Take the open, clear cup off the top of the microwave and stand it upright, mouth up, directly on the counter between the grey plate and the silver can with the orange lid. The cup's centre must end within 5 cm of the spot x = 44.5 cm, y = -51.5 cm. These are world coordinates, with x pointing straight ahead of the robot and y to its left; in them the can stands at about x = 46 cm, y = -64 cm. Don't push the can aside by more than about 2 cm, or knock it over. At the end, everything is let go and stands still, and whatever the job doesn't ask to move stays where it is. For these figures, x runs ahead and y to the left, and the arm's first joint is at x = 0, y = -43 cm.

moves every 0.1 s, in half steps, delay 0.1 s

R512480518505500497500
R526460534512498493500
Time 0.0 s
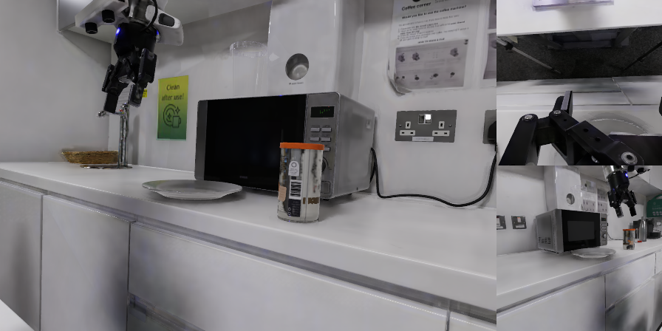C503 R439491401493597476422510562088e397413309

R546428560520498489493
R564404579522496487493
R578390589525496484489
R584386597527494482500
R587388600527492482491
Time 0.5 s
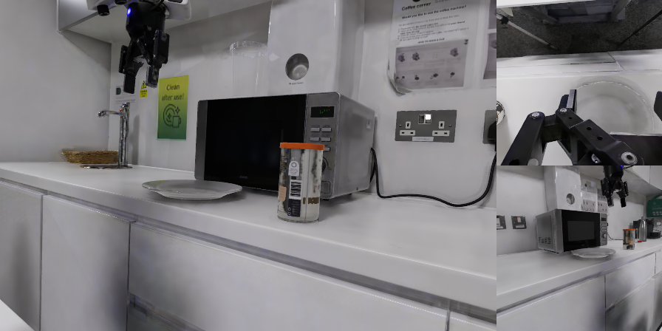C503 R448476414501600492423506563075e399412311

R587388600528492480495
R587388600530492481491
R587388600530492479495
R590388598530492479490
R589388600530492479494
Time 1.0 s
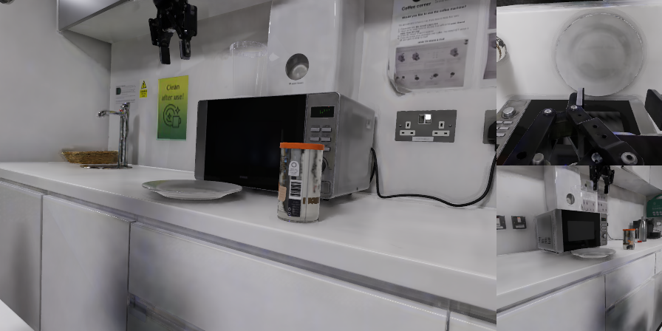C503 R461456432513598514421502562065e403411317

R591390603530492479491
R590392605528492479500
R592396605526492480492
R594398607524494481495
R587408602521494483493
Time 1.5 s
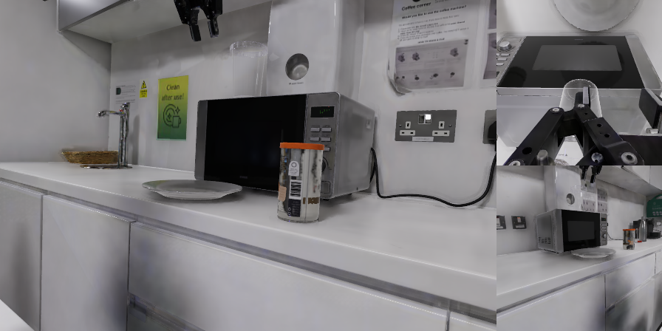C503 R475436451524591534420499559051e408409325

R583416594519494484500
R561442566511496489500
R541464540504496491500
R526478519502496494500
R518484509500496494500
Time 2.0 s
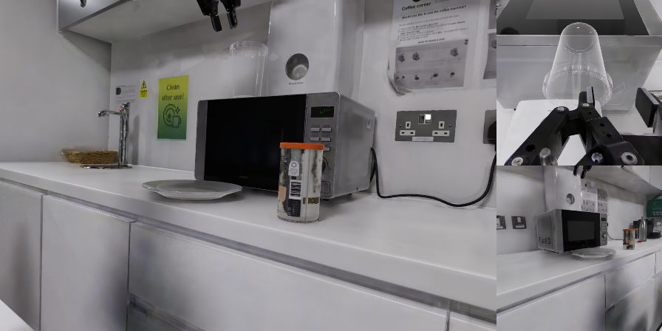C503 R483428462527587542419498558048e414409333

R515486504500498494500
R514488502
R512492501
R508496502
R504500501
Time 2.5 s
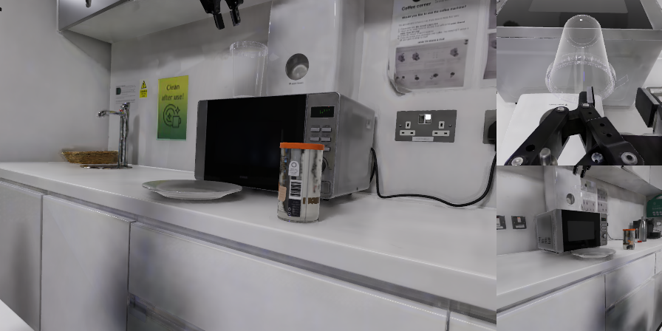C503 R485426462529586542418499558048e415409334

hold
hold
hold
hold
hold
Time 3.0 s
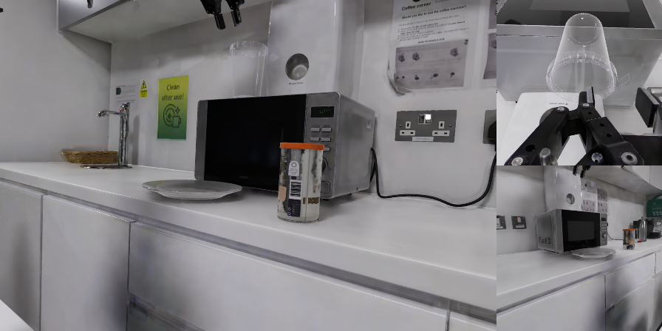C503 R485426463529586542418500557048e416409335

hold
R502514515
R504530532
R511554546
R514572555
R513564545
R512566532
R509560521
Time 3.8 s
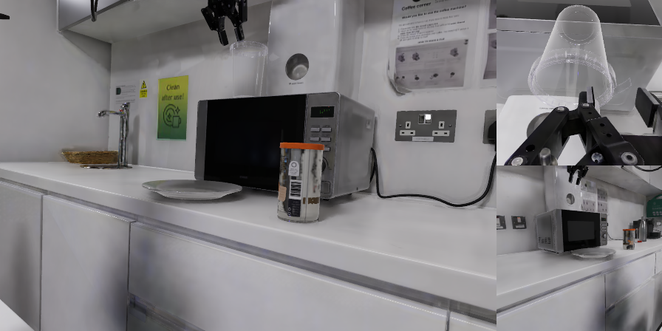C503 R488436471529586542417501556048e418410339

R503546511
R500540506
R499536504
R498528501501504502460
R496520499501504502460
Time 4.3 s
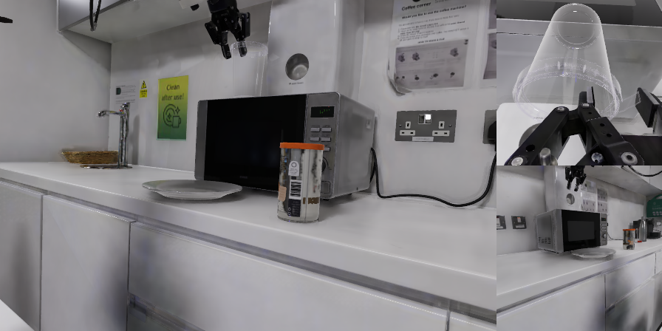C503 R489443474529586542417501556046e420410341

R494512498501504502460
R495508497502504501465
R495508497502504501475
R495508497502504501485
R493508494501504502489
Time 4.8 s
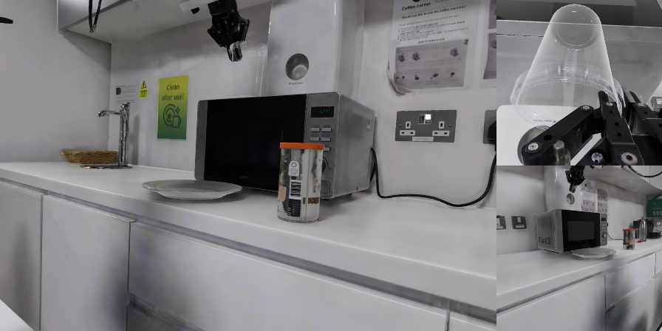C503 R490443474529586542417500556011e420410341

R493508494499502502489
R493508494499502502489
R495508495
R495508497
R497508497
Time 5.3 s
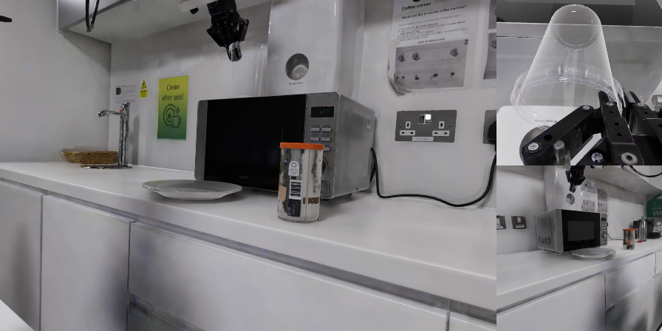C503 R489443474529586542418500557011e419410340

R497508497
R497496497
R495484497
R492470492
R489458487
R490458489
R495458495
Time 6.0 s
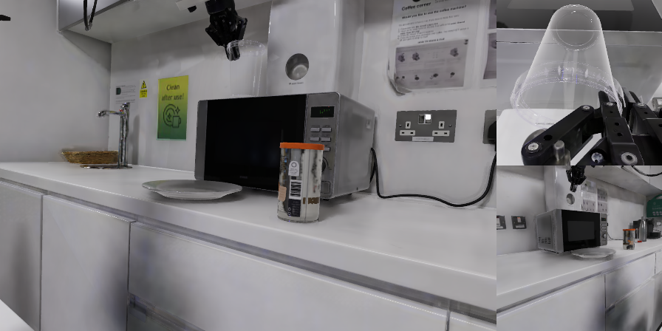C503 R488443472529587541419500558011e418410340

R499462502
R501466504
R502468507
R502468507
R502472507
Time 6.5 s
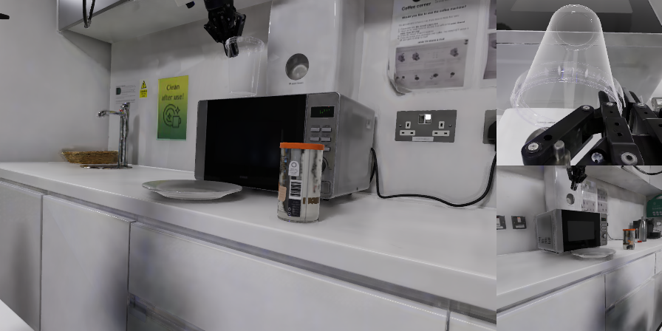C503 R487441471529587541419500558011e418410339

R502480507
R502490507
R504500507
R504504507
R503504505
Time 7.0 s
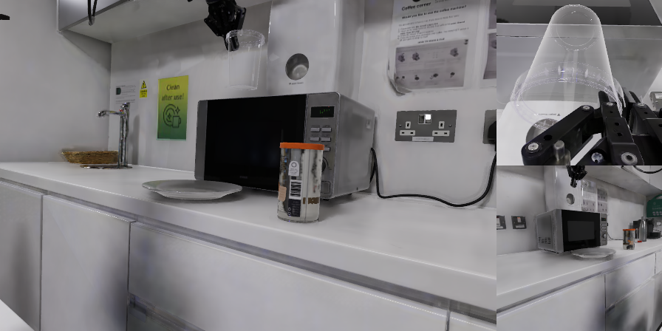C503 R488438471529586541419500558011e418410339

hold
hold
hold
hold
hold
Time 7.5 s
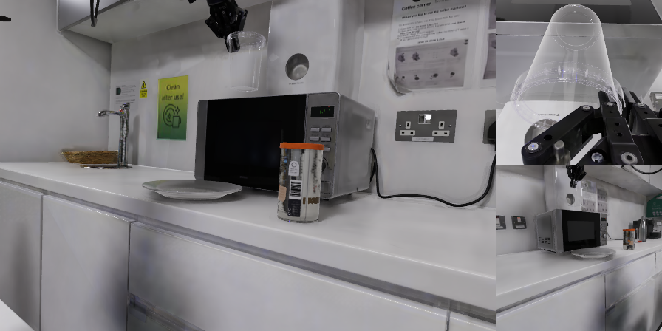C503 R488438472529586542418500558011e419410340

hold
hold
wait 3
R500500469
R504500439
R505500410
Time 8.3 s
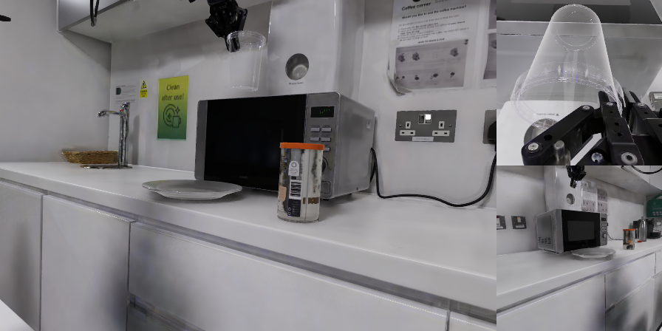C503 R489437471528586542418499557011e418410338

R504502391
R500506384
R496510406
R497520408
R500530407
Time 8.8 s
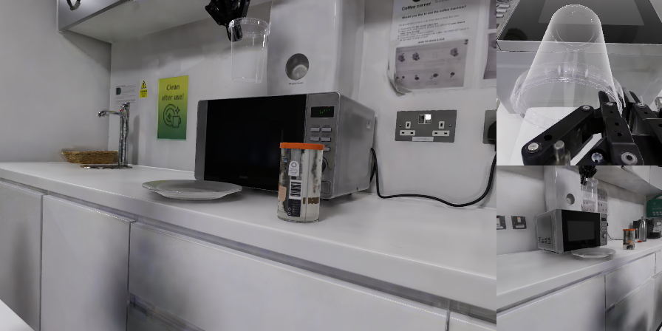C503 R490436454528586542418499557011e412409327

R504538400
R503534418
R501548426
R499562434
R501578434
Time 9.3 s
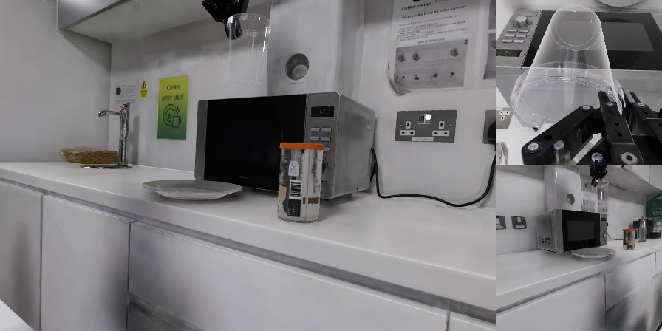C503 R490442440527587541418498557011e406410318

R504566447503502495490
R503570449503502495490
R503576451503502495490
R503586451503502495490
R502572459503502495490
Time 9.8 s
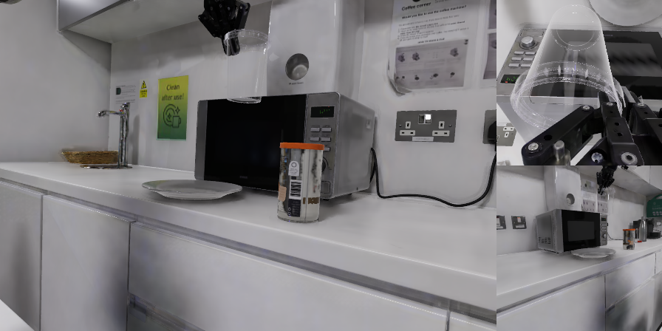C503 R490455432526587541418498557011e401412311

R503574457503502495490
R503576455503502495490
R505586452503502495490
R504570460503502495490
R502572459503502495490
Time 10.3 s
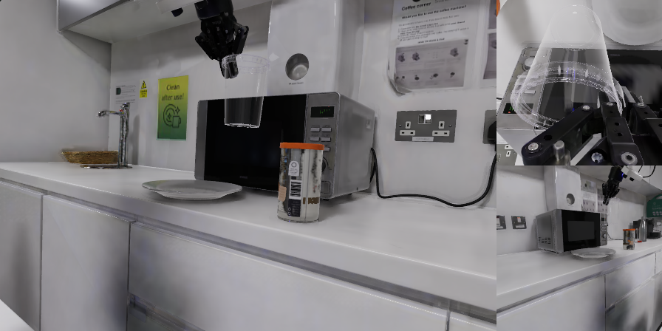C503 R490469425526587541418498557011e398414306

R502576461504500493490
R503586457502500492490
R503572464502502494490
R502574468502502494490
R504578470503502495490
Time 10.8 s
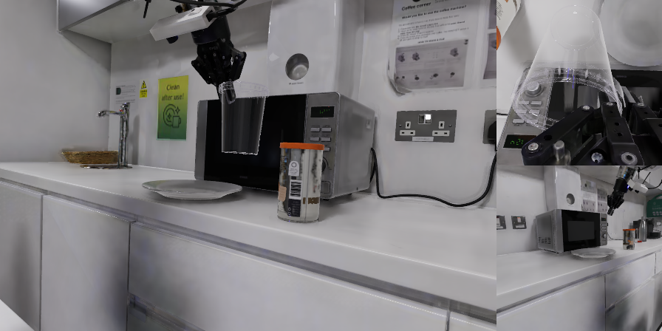C503 R489483419526588541418498557011e397415303

R504588470503502495490
R505574474503502495490
R504568478502502494490
R504558485502500494490
R505554489502500494490
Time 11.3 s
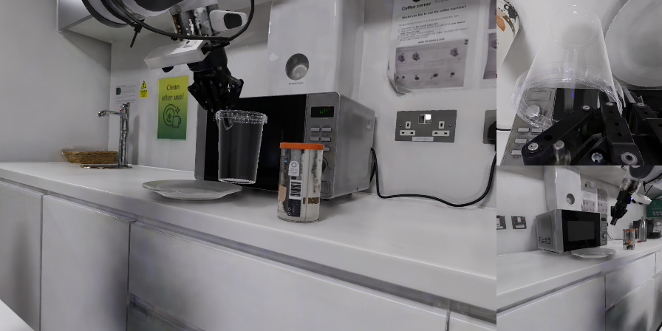C503 R489496416527587541418498557011e397415303

R508550492502500494490
R508544494
R509538496
R509532498
R508528500
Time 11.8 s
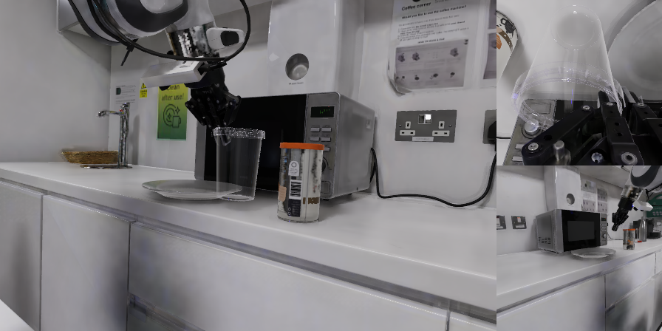C503 R489503414527587541418499557011e398414303

R508522500
R508522500
R508522500
R506522502
R506518502
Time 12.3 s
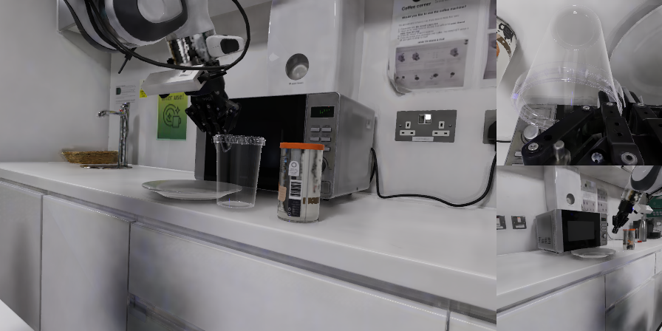C503 R489506414527587541418499557011e399414305

R506514502
R505510503
R505508503
R505506503
R505506503
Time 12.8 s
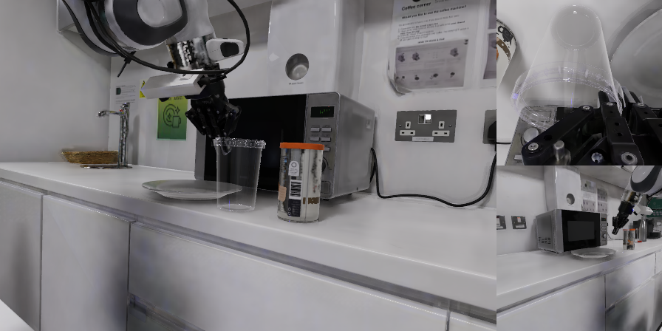C503 R489507414528587541418499557011e399413305

R504506501
R502506501
R500504500
R501504498
R501504498
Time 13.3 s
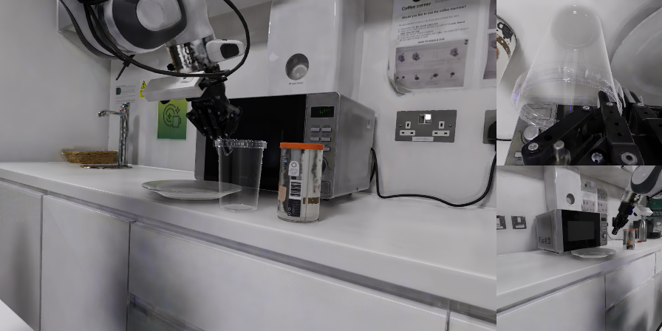C503 R490507415529586542418500557011e399413306

R499504498
R499504498
R501504498
R501504498
R501504498
R501504498
R501504498500502500537
R501504498500502500537
R501504498500502500536
R502494501502500501527
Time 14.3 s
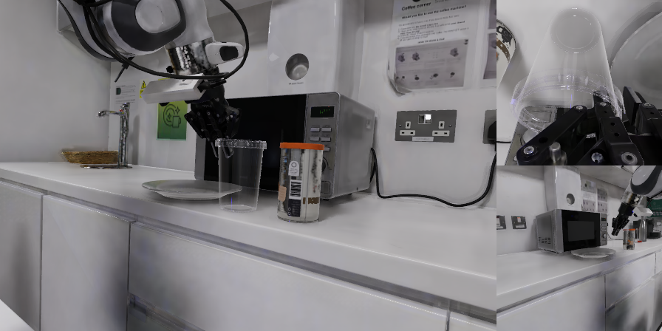C503 R489509414528587541418500557031e399413306

R503486505502500499517
R503486505502500499508
R501486502
R501488502
R499490502
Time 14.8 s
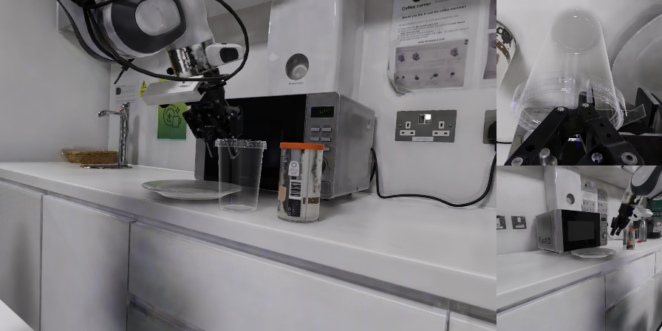C503 R490509414529586542418500557048e400413306

R500492500
hold
hold
hold
R495482495
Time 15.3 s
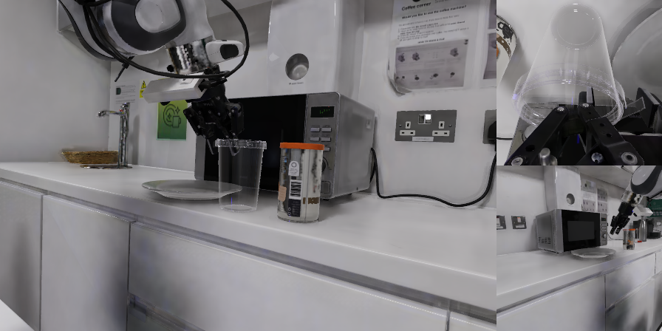C503 R490507415530586542418500557048e399414305

R492464492
R486428482499500502539
R480402472500500500539
R476394458500502500537
R470394449499502498527
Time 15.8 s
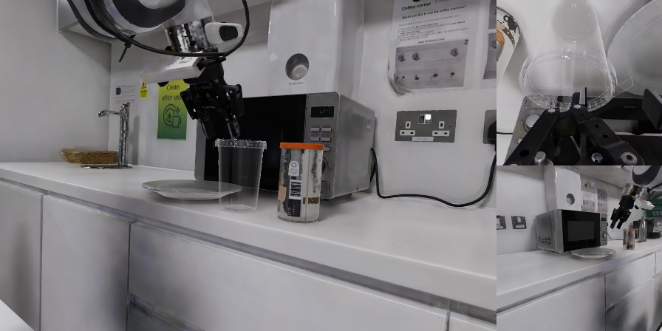C503 R488496413527586543417498556070e394417299

R472414449499502498517
R475430452497502497508
R486460465
R495482478495504497500
R504498486495504497500
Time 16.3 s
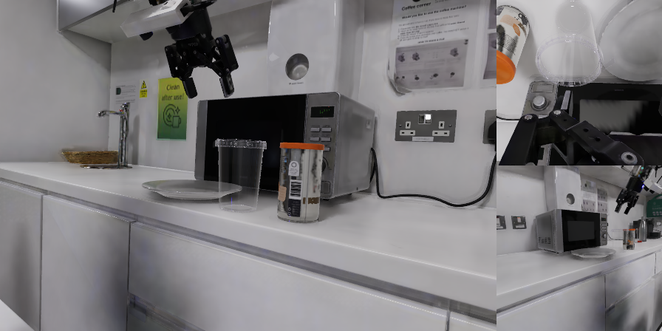C503 R482482406527585544417497556088e386424290

R508506492495504497500
R508508492495504497500
R508508492495504497500
R508508494494504498500
R505508497
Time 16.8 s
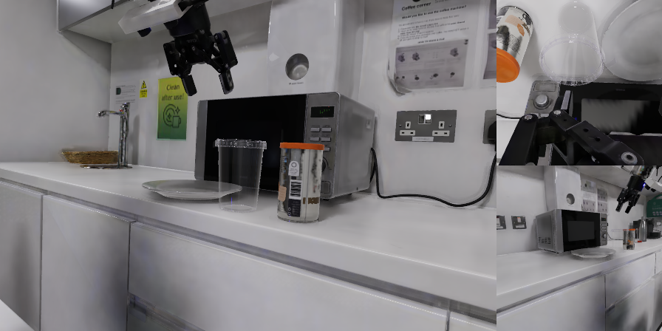C503 R483482405528586543417499556088e385425290

R502506499
R502504501
hold
hold
hold
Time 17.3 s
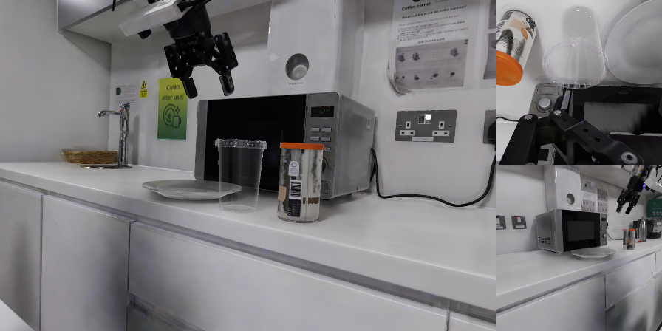C503 R483483405529586541418500557088e385424290

hold
hold
hold
hold
hold
